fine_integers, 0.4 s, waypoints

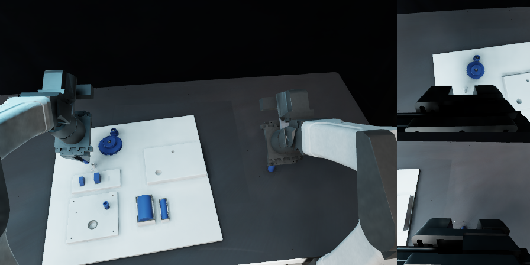R 330 -256 37, 56 -1 -83, -2 -100 -1, 13. L 390 203 61, 43 -4 -90, -10 -99 0, 10. Camera -115 0 707, 64 -10 -76, -15 -99 0
32958,-25625,3655,30003,-383,9256,1338,38951,20309,6066,30361,-1515,6913,1034

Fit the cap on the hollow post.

32956,-25625,3654,30006,-380,9242,0,39406,19655,5556,30119,-1946,7621,0
